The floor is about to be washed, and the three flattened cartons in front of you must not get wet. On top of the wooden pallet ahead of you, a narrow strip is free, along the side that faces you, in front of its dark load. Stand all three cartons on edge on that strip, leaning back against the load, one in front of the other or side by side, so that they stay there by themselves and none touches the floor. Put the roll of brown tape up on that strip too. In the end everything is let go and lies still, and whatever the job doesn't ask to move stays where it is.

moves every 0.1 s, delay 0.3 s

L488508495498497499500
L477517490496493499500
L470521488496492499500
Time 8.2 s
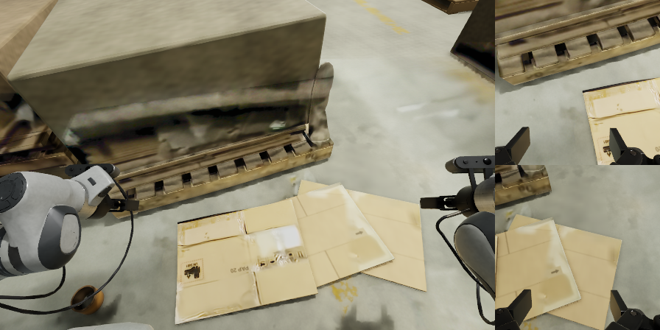C549 R619655340505587549600497494088e594609191 L397658348501589546600500498088e410610199

L473519490497492499500
L473518490496492498500
L473519490496493498500
L473518490496493499500
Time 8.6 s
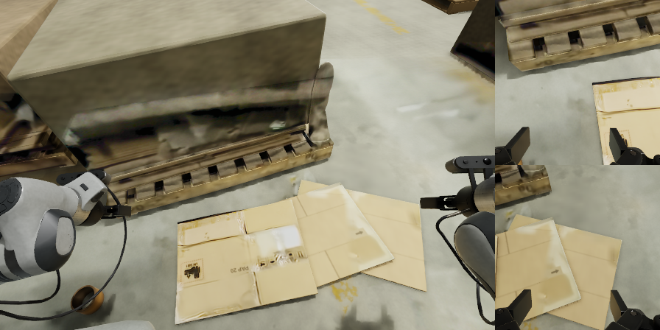C549 R619655340505587549600497494088e594609191 L388664344499591541600498507088e414609200

L473519489496493499500
L473519489496492499500
L472519490497492499500
L473519490497492499500
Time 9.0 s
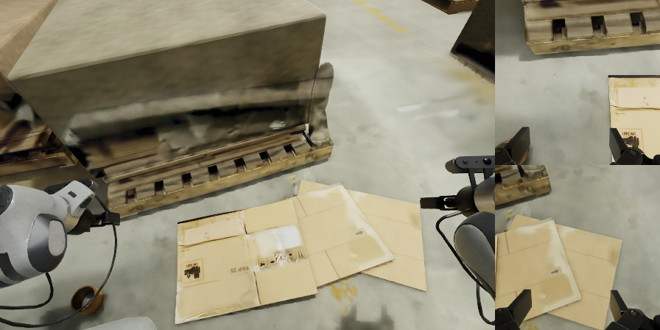C549 R619655340505587549600497494088e594609191 L376672340497594535598497519088e417606204

L473519489496493498500
L474519488496493498500
L474519487496493499500
L476519486496493499500
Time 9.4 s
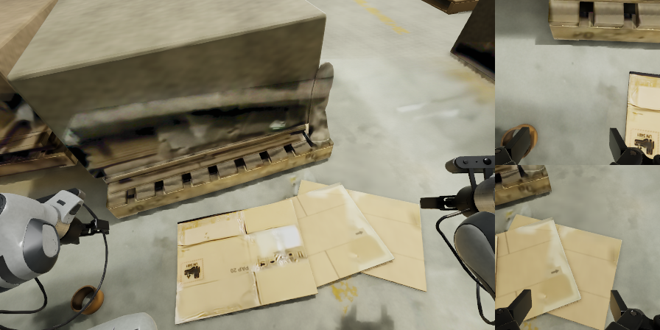C549 R619655340505587549600497494088e594609191 L365681335495596529595496531088e420602209

L477519485496493499500
L477520484497493499500
L478519483497493499500
L480520481497494499500
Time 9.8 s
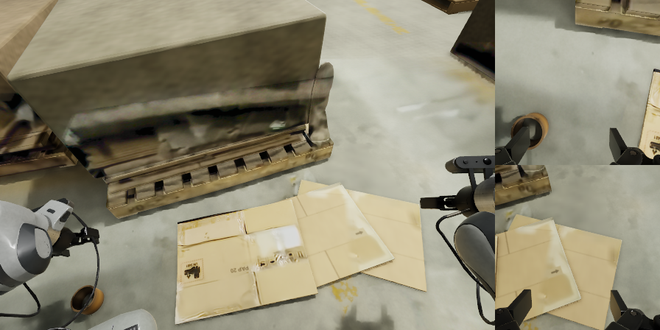C549 R619655340505587549600497494088e594609191 L356688330494597523591496540088e420597216

L480520480497494499500
L481521480497494499500
L481521480497494499500
L481521480497494499500
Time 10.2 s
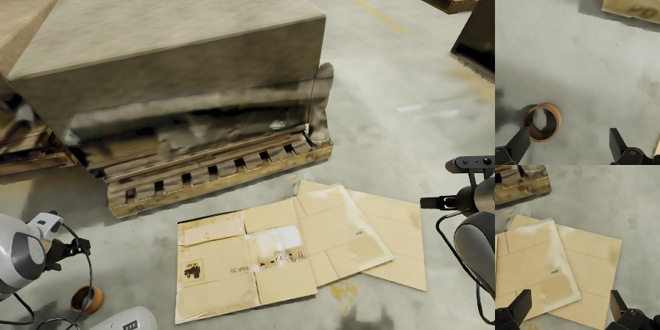C549 R619655340505587549600497494088e594609191 L347696323494598517587496550088e420593222

L481520479497494499500
L483522480497495500500
L484524481497495500500
L486525482498495499500
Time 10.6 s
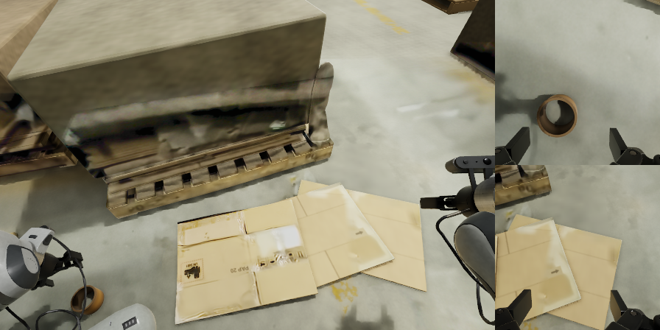C549 R619655340505587549600497494088e594609191 L338706313495599511581497559088e417589230

L487526484498496499500
L488526485498497500500
L489525486
L493515492
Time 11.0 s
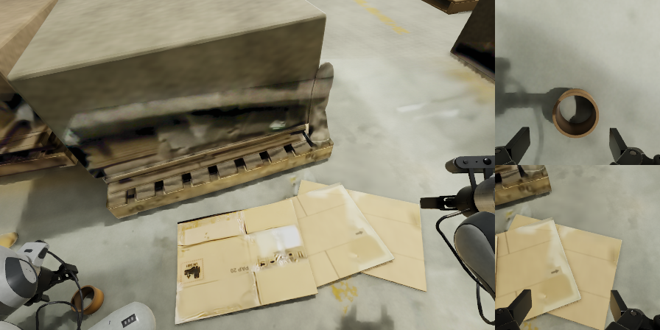C549 R619655340505587549600497494088e594609191 L332716305496600507576499565088e411586239

L496512495
L498513496500499500500
L498517495
L498514498
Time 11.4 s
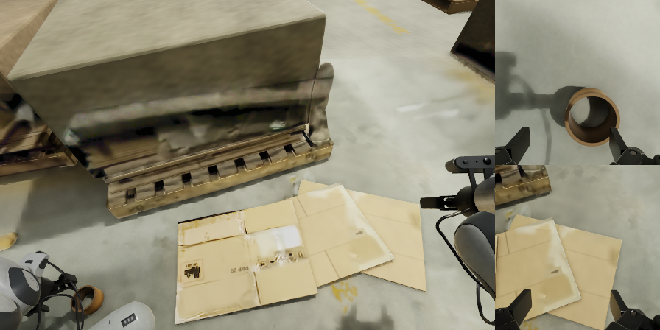C549 R619655340505587549600497494088e594609191 L328725301495600505574500567088e404584247

L499509499
L499508498
L499507498
L499507498
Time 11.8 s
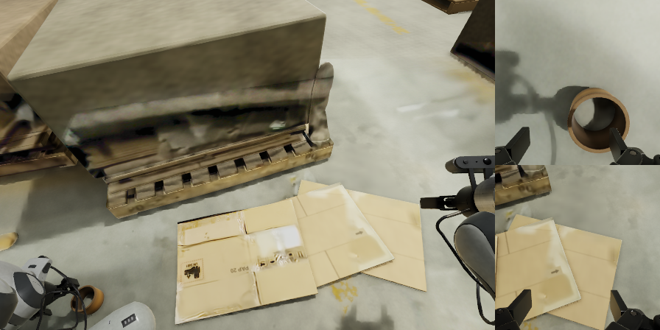C549 R619655340505587549600497494088e594609191 L327730299495600505574500567088e400584251

L499507499
L499507499
L499504500
hold
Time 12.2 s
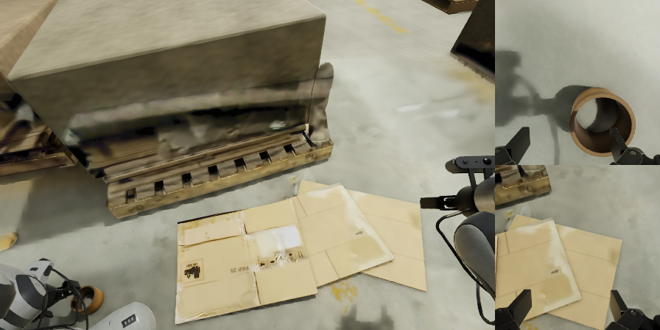C549 R619655340505587549600497494088e594609191 L327733298495600505574500567088e398584253

hold
hold
L502511500500500500460
L504522499500500500460
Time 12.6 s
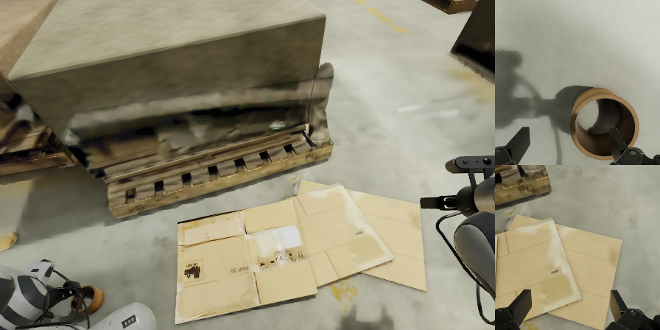C549 R619655340505587549600497494088e594609191 L327734298495600505574500567088e396584256

L503528500500500500460
L499524502500500500460
L498515502500500500460
L498510501500500500460
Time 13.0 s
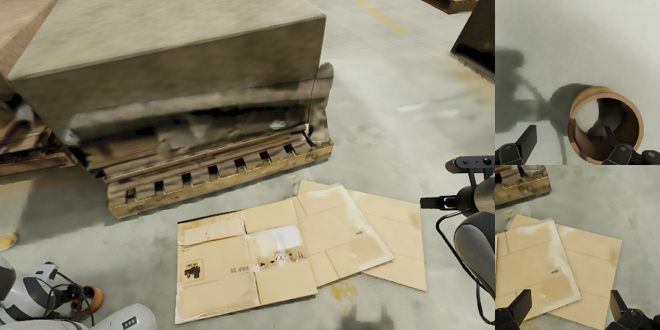C549 R619655340505587549600497494088e594609191 L328738297496600505574500567076e393584259

L499503500500500500460
L499501500500500500460
L499500500500500500469
L500500500500500500479
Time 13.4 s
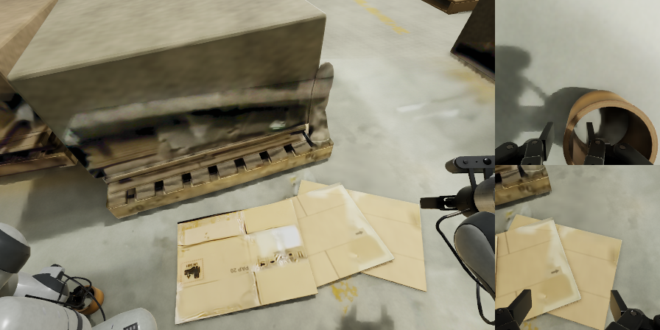C549 R619655340505587549600497494088e594609191 L328746298496600505574500568036e388586272

L500500500500500500488
L500500500500500500492
L505483510500501500492
L509466520501501500492
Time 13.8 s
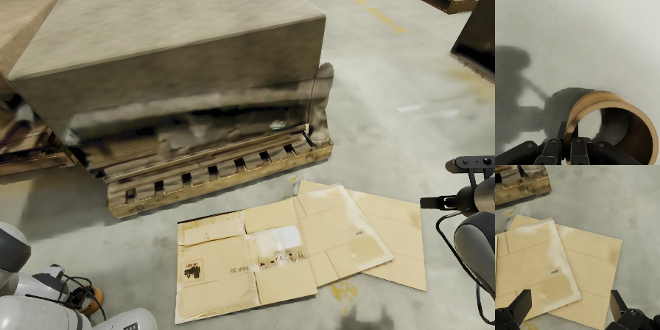C549 R619655340505587549600497494088e594609191 L327746298496600505574500567008e388586272

L514455530502503501492e535491437
L516455531502504502492e535496448
L519467537502505502492
L519473543502506501492
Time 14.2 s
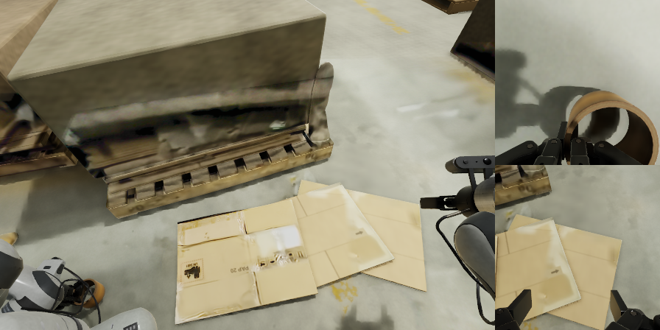C549 R619655340505587549600497494088e594609191 L330738304495600506575499566008e392585263

L519471544503506501492
L519469544503507501492
L520470543503507502492
L519472544503506502492
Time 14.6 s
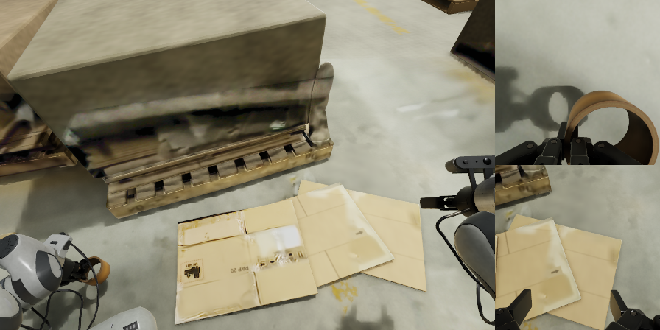C549 R619655340505587549600497494088e594609191 L337723320493599511581499559008e402584248

L516478538503505501492
L514485532502505500492
L513490529502505501492
L508494519501503501492
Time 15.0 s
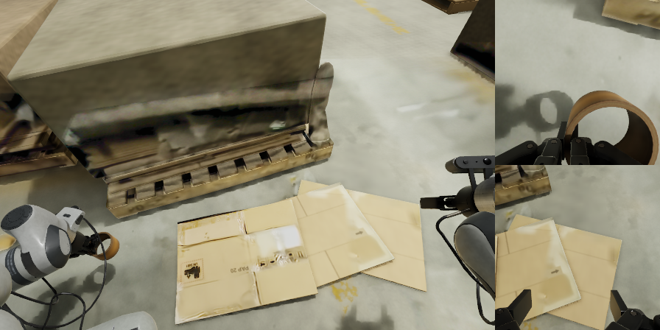C549 R619655340505587549600497494088e594609191 L346711339491598516586499551008e405584244

L509496521502502501492
L510497526502504501492
L515496536502505501492
L509498523
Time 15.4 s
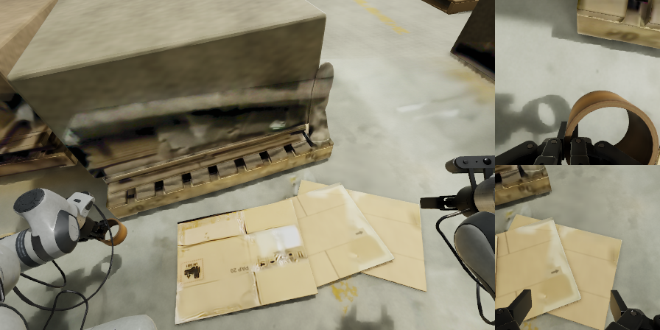C549 R619655340505587549600497494088e594609191 L351707348491598519589499546008e404584246

L507498521502503500492
L511498526503504501492
L516499536503505501492
L510501525501503501492
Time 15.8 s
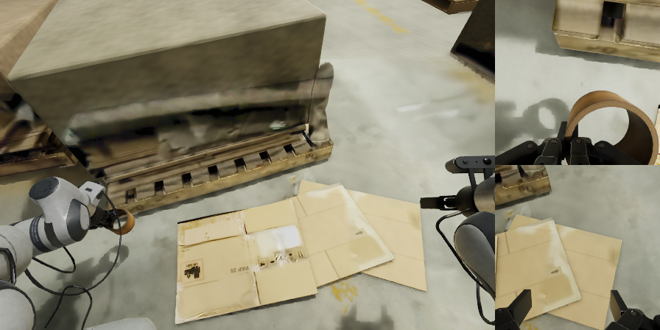C549 R619655340505587549600497494088e594609191 L356706359491597521591500541008e403583252

L505500523501502500492
L506499527502503501492
L511500537502504501492
L507502524
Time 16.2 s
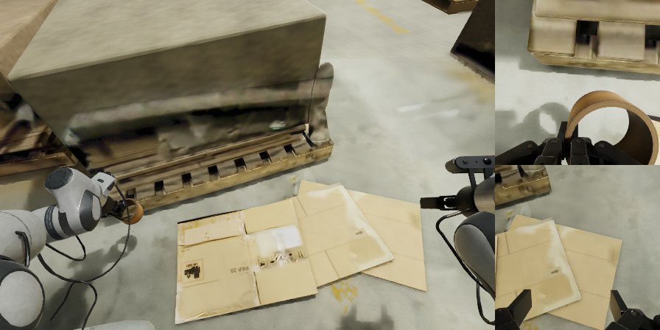C549 R619655340505587549600497494088e594609191 L361706370491596525594500535008e402583260

L499501522501501500492
L496501527502502500492
L498504538
L495508538500501500492
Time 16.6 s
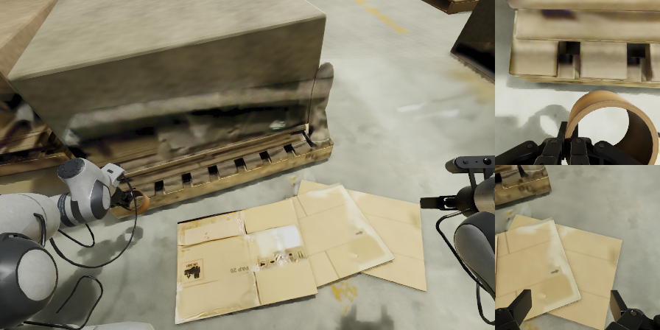C549 R619655340505587549600497494088e594609191 L364706382491596527595500531008e401584270

L491507533
L490506528
L495504518
L496504514
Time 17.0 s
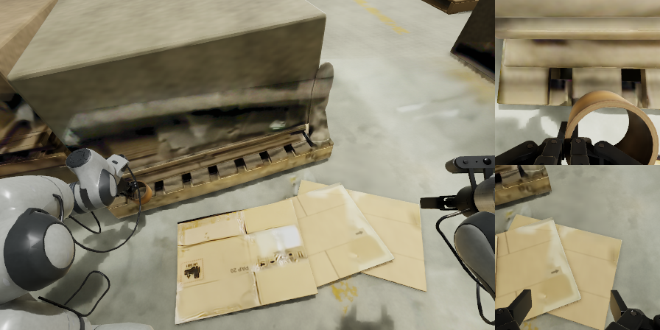C549 R619655340505587549600497494088e594609191 L363708395491595529595500530008e401586281

L496505512
L495506514
L497505512
L497503509
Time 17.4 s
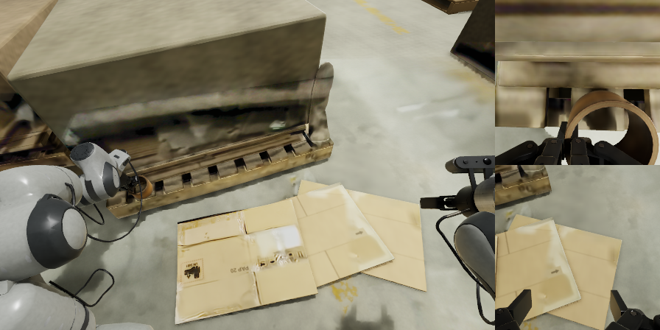C549 R619655340505587549600497494088e594609191 L361710402491595529596500530008e400589289

L498502504
L499503504
L499504504
L498506505
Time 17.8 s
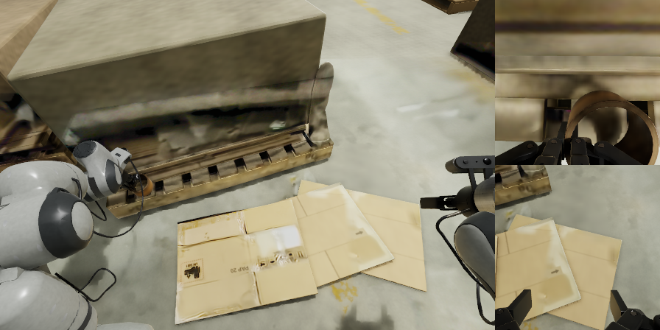C549 R619655340505587549600497494088e594609191 L359713407491595529595500530008e400591294

L498506505
L499503504
L500501503
L500501503
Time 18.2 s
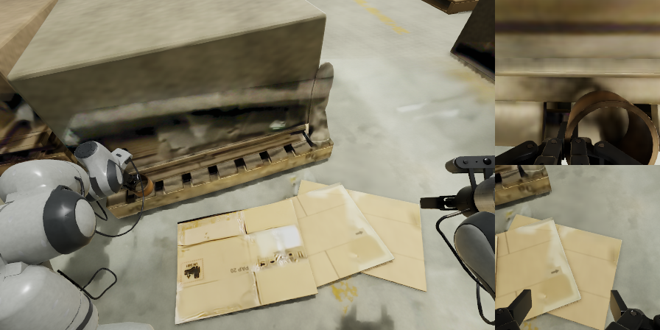C549 R619655340505587549600497494088e594609191 L359715408491595528596500530008e400592296

L500501503
L500501503
L500501503
L500501503
L500501503
L500501503
R495504501499499501500 L500501503501501500540
R490508502 L500501503501501500540
R480516505497498502500 L500499502501500500540
R474521507497498502500 L500496499500500500540
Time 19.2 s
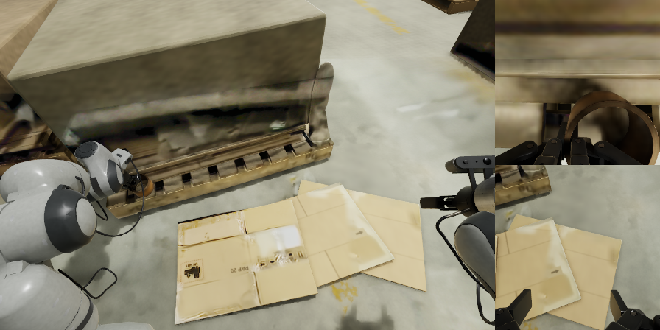C549 R619655340505587549600498494088e595609191 L359715409491595529596500529009e399592297

R482514506498498502500 L500496499500500500540
R484513506498498502500 L502486492499500500540
R479517505497498503500 L504476487500500501540
R471524507496497503500 L505467483500500501535
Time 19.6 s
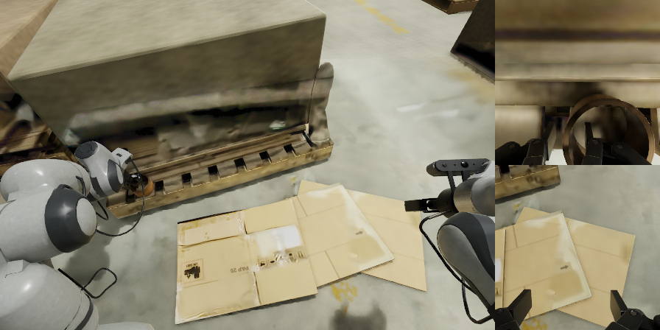C549 R611662342501589545600500497088e597606193 L359715409492595530596499529041e399592296

R482514507498498502500 L504480487500500500527
R483513505498498502500 L504492485499500500518
R477517505497497503500 L507495479499500500510
R470524508496497503500 L510489472
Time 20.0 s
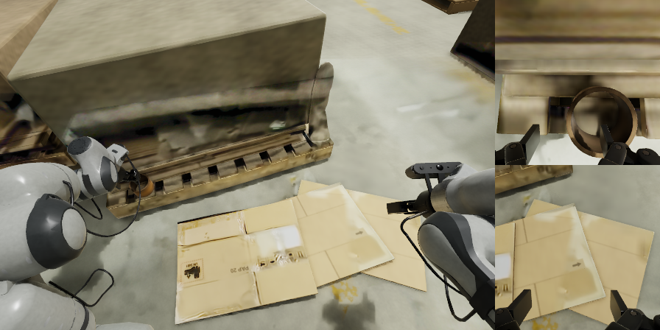C549 R602669345496591541600504501088e600602198 L360705405491595530596500529075e400588288

R482515507498499502500 L506490480
R484513506498498502500 L509500481
R478517504497497503500 L514507477499501499500
R471524507496497503500 L518506470
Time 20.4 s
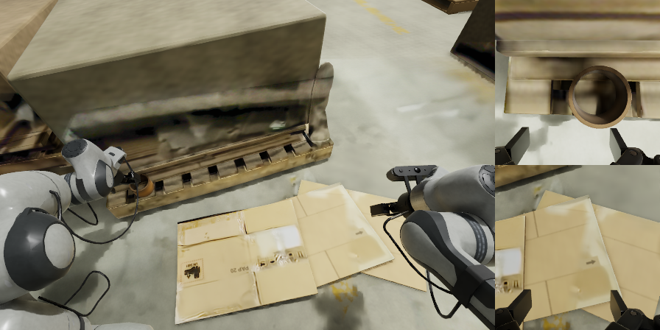C549 R593677347492593537600507504088e603597205 L362701397491595529596500530089e401586279

R483515507 L510501479
R484513506498499502500 L513506483499501498500
R479518504497498503500 L519511482497502496500
R472526507496496503500 L526514476497503495500
